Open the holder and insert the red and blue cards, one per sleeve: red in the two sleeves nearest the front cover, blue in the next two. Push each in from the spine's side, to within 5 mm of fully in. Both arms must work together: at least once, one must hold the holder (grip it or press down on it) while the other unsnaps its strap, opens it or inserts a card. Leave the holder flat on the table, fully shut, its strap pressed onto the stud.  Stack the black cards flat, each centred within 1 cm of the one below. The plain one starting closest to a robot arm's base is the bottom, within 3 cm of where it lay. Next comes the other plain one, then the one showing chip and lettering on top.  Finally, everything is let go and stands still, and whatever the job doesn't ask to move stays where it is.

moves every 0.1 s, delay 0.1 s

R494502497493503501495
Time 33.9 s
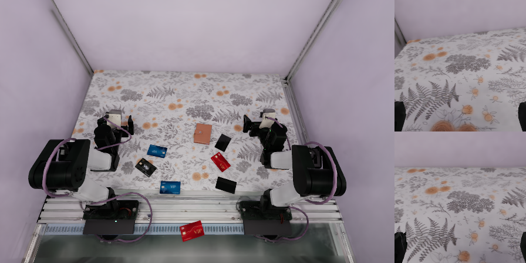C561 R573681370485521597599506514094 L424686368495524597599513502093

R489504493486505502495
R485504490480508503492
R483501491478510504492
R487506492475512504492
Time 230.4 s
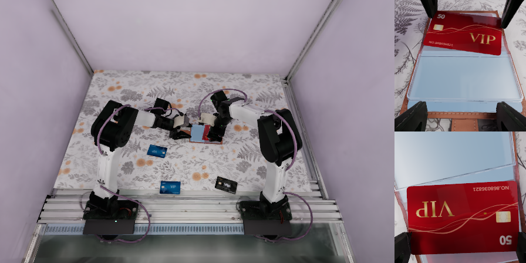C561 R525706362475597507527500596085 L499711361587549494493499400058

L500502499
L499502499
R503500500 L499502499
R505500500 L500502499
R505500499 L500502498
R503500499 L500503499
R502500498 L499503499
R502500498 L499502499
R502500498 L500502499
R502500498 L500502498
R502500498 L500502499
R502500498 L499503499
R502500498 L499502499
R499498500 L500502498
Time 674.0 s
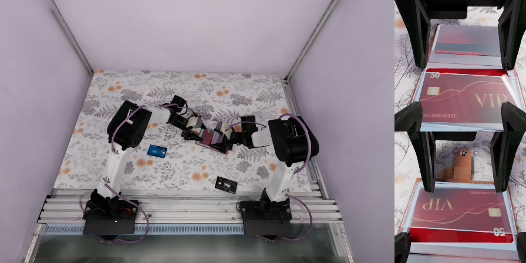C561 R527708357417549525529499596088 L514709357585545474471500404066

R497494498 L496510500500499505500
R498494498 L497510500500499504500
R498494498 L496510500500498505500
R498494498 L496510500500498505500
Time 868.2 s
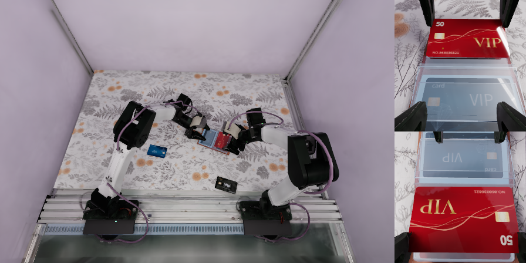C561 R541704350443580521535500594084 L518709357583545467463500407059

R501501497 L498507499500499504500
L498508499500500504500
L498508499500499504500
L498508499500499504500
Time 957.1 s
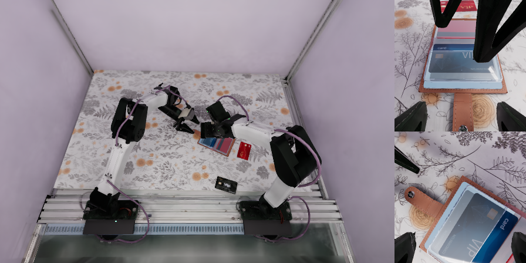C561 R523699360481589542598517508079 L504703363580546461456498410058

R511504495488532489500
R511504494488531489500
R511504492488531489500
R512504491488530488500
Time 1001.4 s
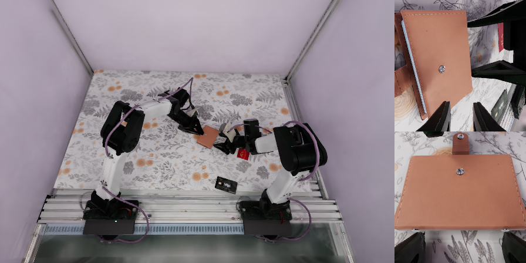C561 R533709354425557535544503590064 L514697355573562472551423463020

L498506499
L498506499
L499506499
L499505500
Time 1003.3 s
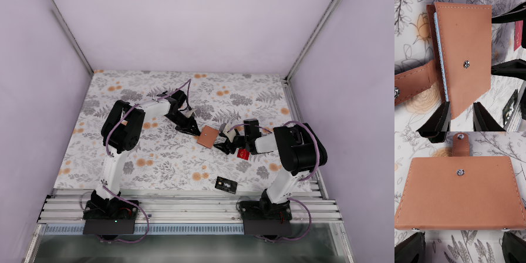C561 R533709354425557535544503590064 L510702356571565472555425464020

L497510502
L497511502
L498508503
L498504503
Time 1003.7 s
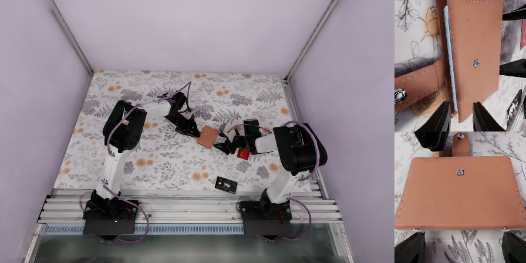C561 R533709354425557535544503590064 L510705356570565471556425465020

L498501504503501499500
L498499504503501499500
L498500503
L498499503
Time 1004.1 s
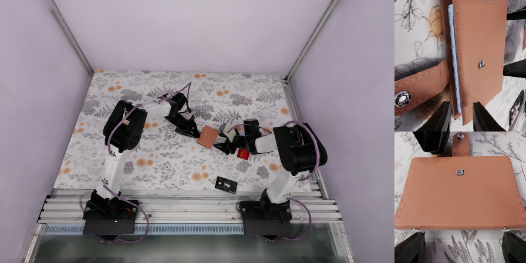C561 R533709354425557535544503590064 L510706356570565471556425465020

L498499503
L498499503
L499499502
hold
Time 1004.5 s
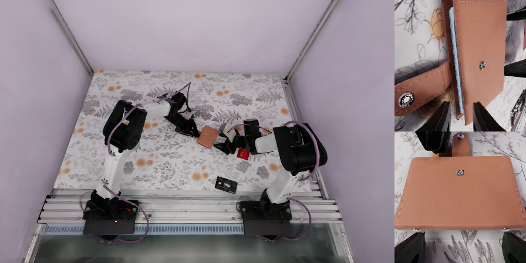C561 R533709354425557535544503590064 L509706357570565472555425463020

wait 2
L504501498
L506502497
L506502497
L505501497
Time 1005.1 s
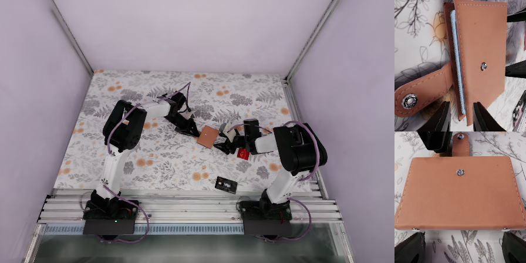C561 R533709354425557535544503590064 L509706357570566473555425462020

L504501497
L506501495
L509501494
L511500493
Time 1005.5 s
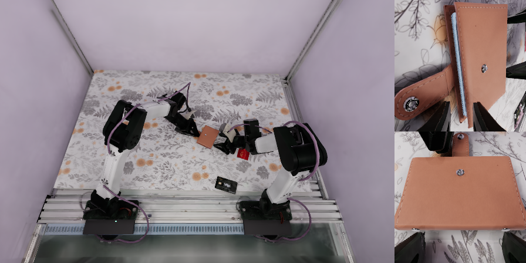C561 R533709354425557535544503590064 L509707357571566473554426461020

L513500492
L511500493
L508500494
L505500495
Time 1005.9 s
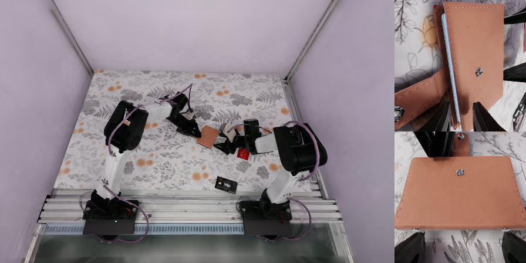C561 R533709354425557535544503590064 L512707356571566473554426461020

L504500496
L504500496
L504499496
L504499496
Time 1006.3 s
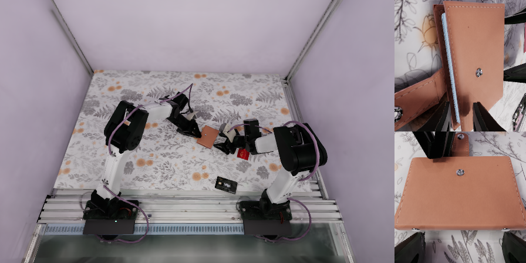C561 R533709354425557535544503590064 L512707356571566473555426462020

L503499497
L502499499
hold
hold
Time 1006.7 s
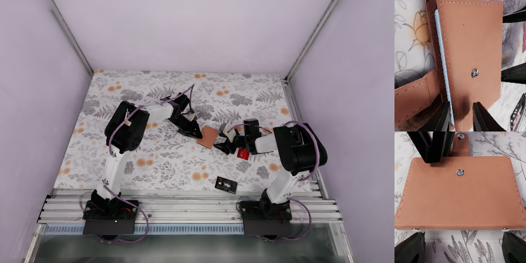C561 R533709354425557535544503590064 L513707355570566472555425463020

hold
L500497501
L500493500
L500491500
L500488500
L500488500
L500488500
L501484500500500499500
L502480500500500498500
L502480501
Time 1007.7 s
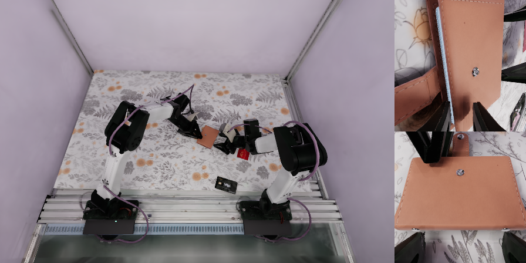C561 R533709354425557535544503590064 L513707355570566472555425464020

L503480501
L503480503501500497500
L504480503502500496500
L504480504502500496500
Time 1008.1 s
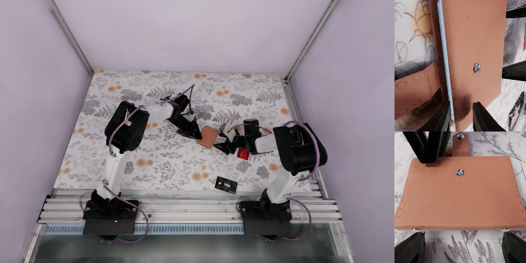C561 R533709354425557535544503590064 L512707354569566471556425465020

L504480504502500496500
L504481503502500496500
L503486502502501497500
L502492501
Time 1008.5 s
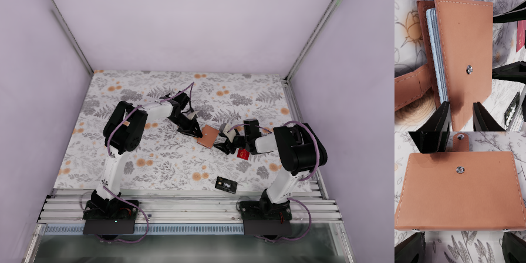C561 R533709354425557535544503590064 L513703355571565472555425463020

hold
L500503498
L499504498
L499505498
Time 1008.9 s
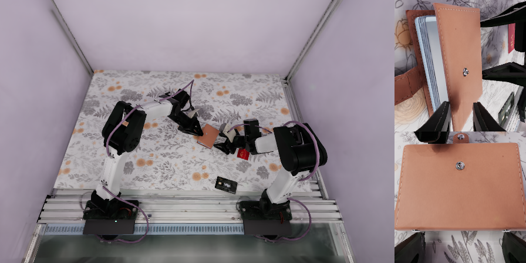C561 R533709354425557535544503590064 L513701355572564473554424463020

L499505499
L499505498
L499505498
L499505498
L499505499
L499505499
L501500498498500500500
L503496497498500499500
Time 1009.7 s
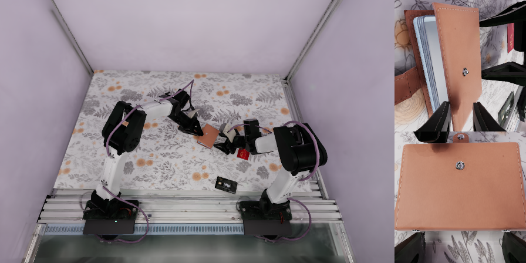C561 R533709354425557535544503590064 L513700355572564473553424463020

L505491496497500497500
L508487496497500495500
L511482494496501493500
L514478493495501492500
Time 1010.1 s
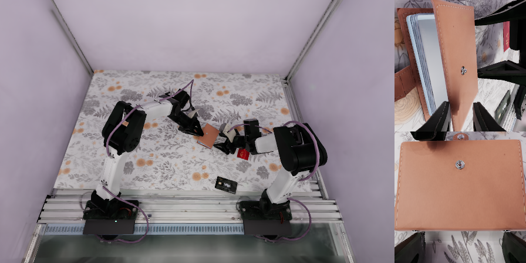C561 R533709354425557535544503590064 L514699355573562471551422464020

L518476492495501491500
L522474492495501490500
L526474492496500489500
L528474493497500488500
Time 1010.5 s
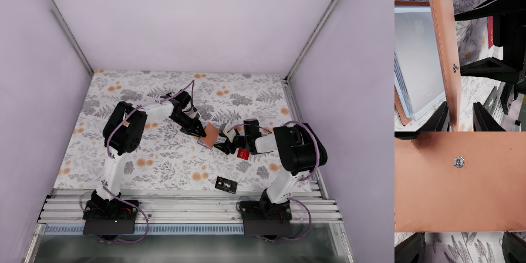C561 R533709354425557535544503590064 L517696352576555466546417468020

L524477496499500490510
L518481497500499494510
R510495492 L513485498500499496507
R520490485 L511486499501498498500
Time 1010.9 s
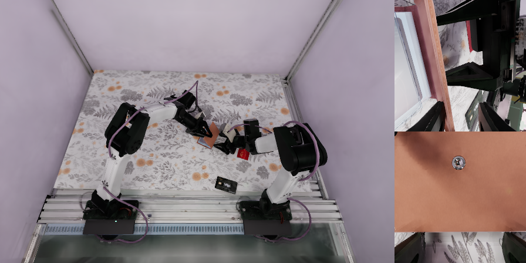C561 R533709354425557534544503590064 L523693350579549464540413470029

R528486477 L510486498
R533484471 L511486498
R534488466497498497529 L510486498503499499513
R535491463494497494529 L510485498503499500513
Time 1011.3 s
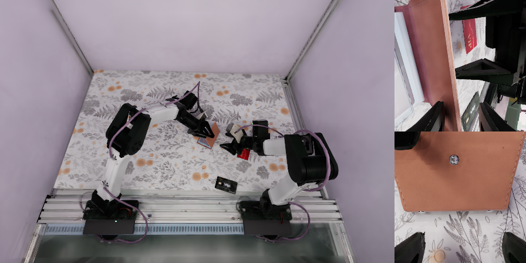C561 R540703351426555538545500589069 L525693349580548464540413471032

R536493460492497492518 L509485499504498501509
R526498465491496494500 L508485501504498500500
R525496466491496494500 L508484503505498501500
R527493467491496493500 L508485504506497501500
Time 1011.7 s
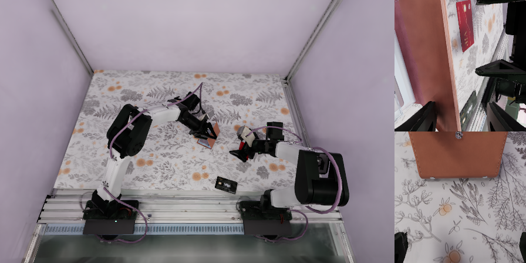C561 R551699344430561537546499589092 L526692347579548462540413472043

R534489466492497492500 L509485504506497502500
R526490471494497493500 L508484504506497501500
R514495477493496494500 L516487501507497503506
R504501482492495494500 L523490499509497505506
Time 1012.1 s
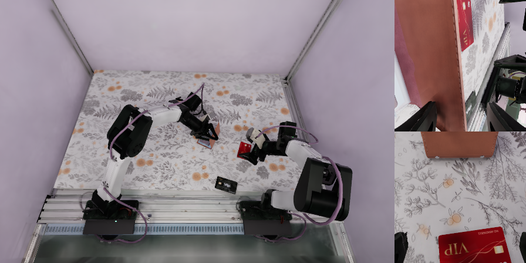C561 R560695339434566535546499589092 L528692345578550462541414472043

R503501488492496493500 L526493498511496507500
R504500493494497492500 L527494500512496506500
R504501494494498492500 L523496503513495506500
R504502494493498492500 L520497508513494506500
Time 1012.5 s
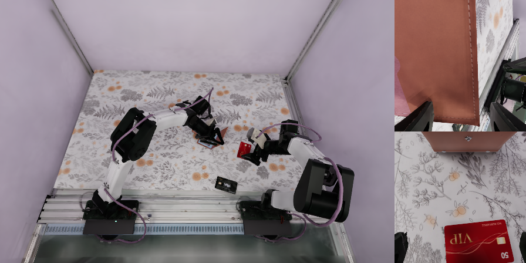C561 R561693337436570531543500590092 L534694340574556463546418468048

R504502495493498492500 L520498510514493505500
R504502496494498492500 L521500509514493504500
R504504495493498492500 L521502508513494504500
R504506494493498492500 L521504507513494504500
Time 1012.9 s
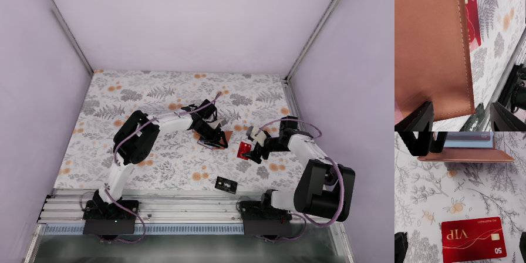C561 R562692338439574528542499591092 L538696338571563468551423462048

R504507494493498492500 L505492514510494499500
R504507495493498492500 L491481522509495494500
R504507495494498493500 L484476525507496492500
R504507495494499493500 L480474527511501489510
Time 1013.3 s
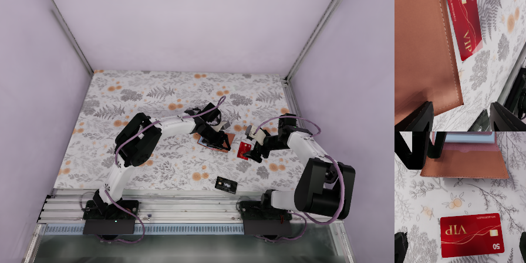C561 R562692339443578525540500592092 L540697337570566471553426459048

R505507495494499492500 L484472527517508486510
R505507496493498492500 L485477523521513485507
R505507497493498492500 L485483520523516485500
R506509497493499492500 L483486519524517485500
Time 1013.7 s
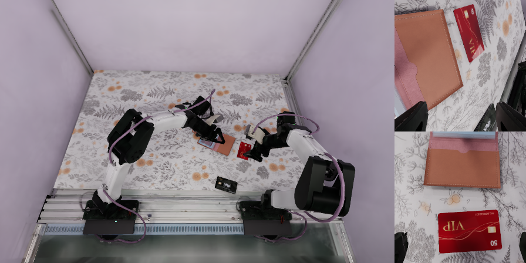C561 R562692339446581523539500592092 L533694343574562474544426450057

R505510495493499491500 L483486519525518484500
R505510495493498491500 L483488519525519484500
R506510496494498491500 L482491518524519485500
R507511497494499491500 L481496517523519486500
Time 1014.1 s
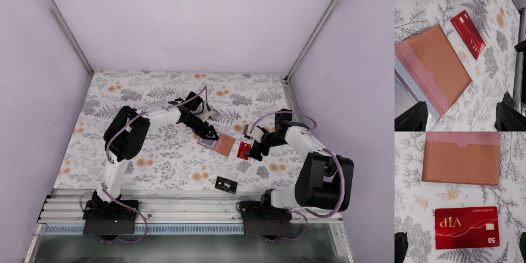C561 R563694340451585520537500593092 L527693348578557473525433430058

R507512496494499491500 L481500517522519487500
R506512497494499491500 L482504518522519487500
R506512498494499491500 L482509517521519487500
R507513499494499491500 L481513515520519488500
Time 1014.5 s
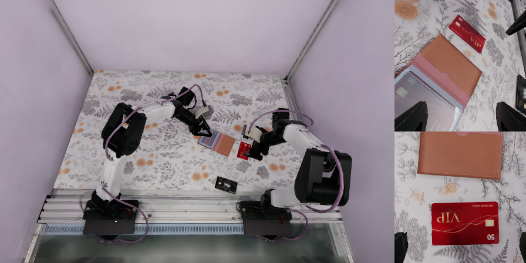C561 R564696341455588517536501593092 L520692353580553471503448415058

R507513499494499491500 L480514514520519488500
R507514499495499491500 L480514514520519488500
R507514499495499491500 L479515513519519488500
R506511499497500492500 L480516511518518489500
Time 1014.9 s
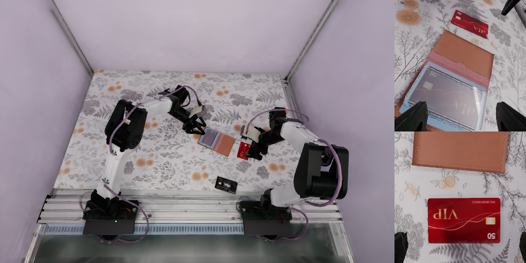C561 R564699341460591512534502594092 L514696358580550467483466407058

R506507500498501494500 L481516508515516490500
R505504500499501495500 L483514505512514492500
R505504499498501496500 L486512503510512493500
R504503499498501497500 L488510502507509494500
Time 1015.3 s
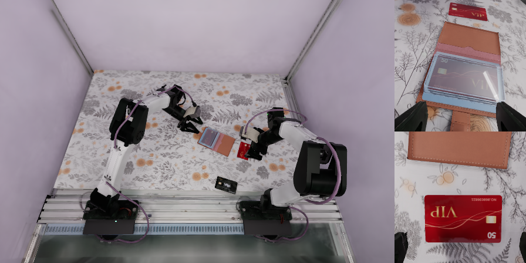C561 R565701341463592511533502594092 L509701362580548464466485407058

R504503499498501497500 L489509501505508495500
R503503499498501497500 L490509502504506496500
R502502499 L490509503503506496500
R501501498 L490510502502505497500
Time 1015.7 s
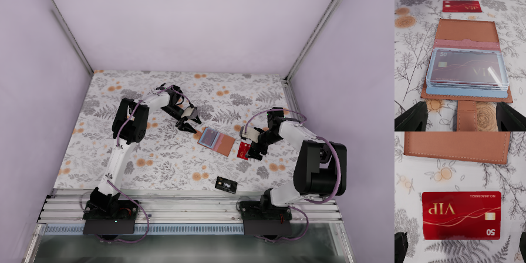C561 R565701341465593511534502594092 L507703363579547461458496409058

L492508502501504498500
L493507500
L495504499
L496503499496499500500
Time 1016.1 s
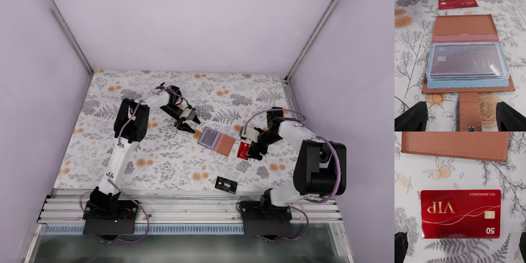C561 R566702341466593511535502594092 L505705364578547460454501411058

L496504500496499501500
L496504500496498501500
L496504500496499501500
L497504500497499500500
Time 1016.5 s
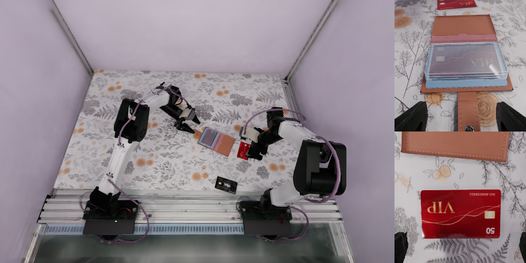C561 R566702341466593511535502594092 L505705364578547459454501411058

L498503499
hold
hold
hold
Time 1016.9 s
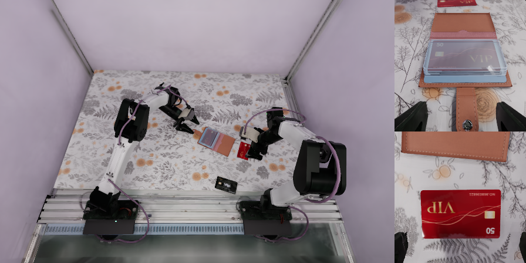C561 R566702341466593511535502594092 L504706364579546459454498411058

hold
R500508499
R500514497500499501500
R501520496
R501522494
R501521495
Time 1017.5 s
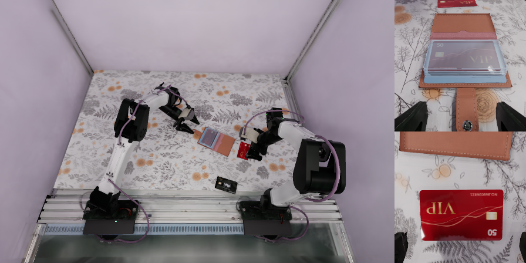C561 R566704341466593510535503594092 L504706364579546459454498411058

R500517498
R500514499
R500511498
R501509497
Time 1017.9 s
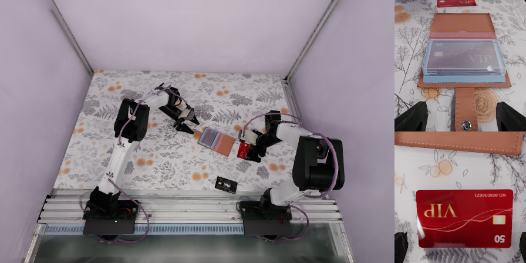C561 R566707341466594509534503594092 L504706364579546458454498411058

R500510496
R500513496 L501498501
R500515495 L501498501
R500516495 L501498501
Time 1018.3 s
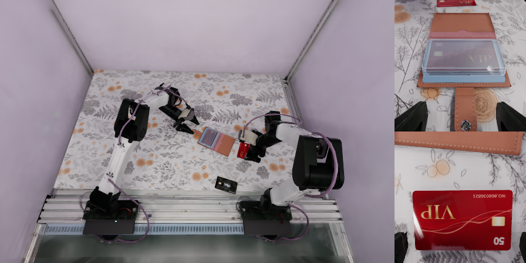C561 R566708341466593510534503594092 L504706363579546458454498411058

R500513496
R500510496 L501498501
R500507497 L501498501
R500507496
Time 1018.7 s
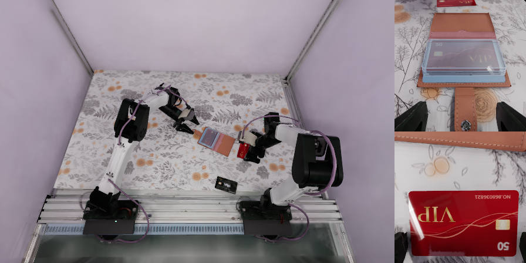C561 R566710341466594510534503594092 L504706363579546458454498411058

R500507495
R500507495
R500506495
R499505495
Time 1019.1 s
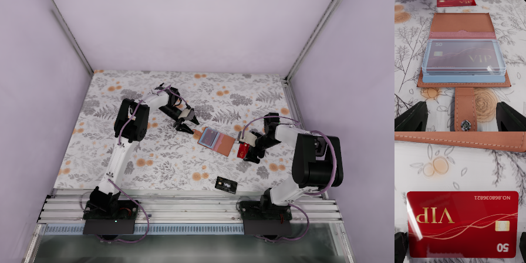C561 R566710341466593511534502594092 L504706363579546458454498411058

R500505495
R500505495
R500505495
R500505495
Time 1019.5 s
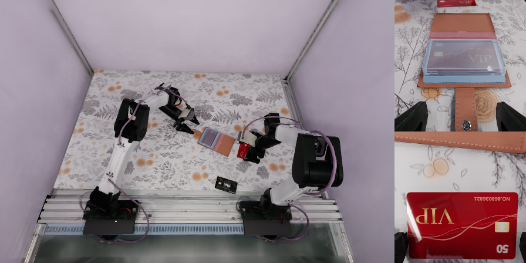C561 R566710341465593511534502594092 L504706364579546459454498411058

R500505495
R500505495
R500505495
R500505495498500500495
R500505495498500500495
R500505495498500499492
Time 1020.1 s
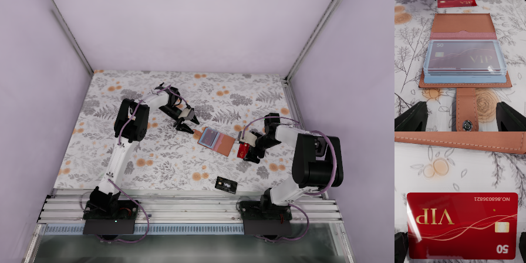C561 R566710341464593511533502594090 L504706364579546459454498411058

R501504495498500499492
R502504495498500499492
R503504495498500498492
R502505495498500498495
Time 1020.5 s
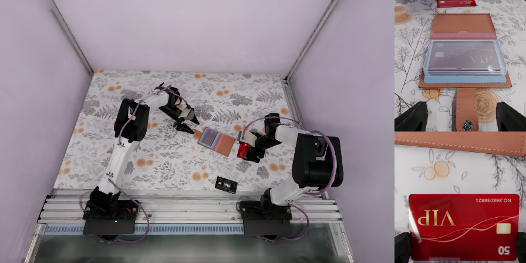C561 R565710341464592511533502594085 L504706364579546459454498411058

R502505495498500498495
R503505495498500498506
R503505495
R503505495
R503505495
R503505495
R503505495
R503505495
R503505495
R503505495
R503505495
R503505495
R503505495
R503505495
R503496495499500500500
R503487495499500503500
R502479495500500505500
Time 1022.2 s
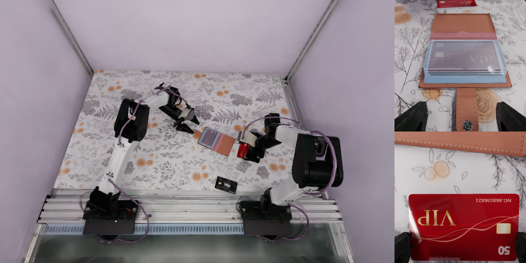C561 R565710341463592511533502594085 L504706364579546459454498411058

R502471496502500507500
R500471499503500506500
R498475503504499505500
R497480506503499503500
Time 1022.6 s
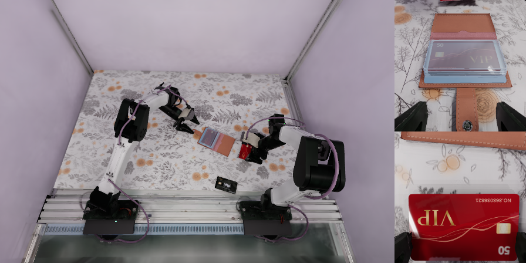C561 R566708339460591510533504594085 L504706364579546459454498411058

R498483507503500502500
R499484509503500502500
R499484510504500502500
R499485510504500502500
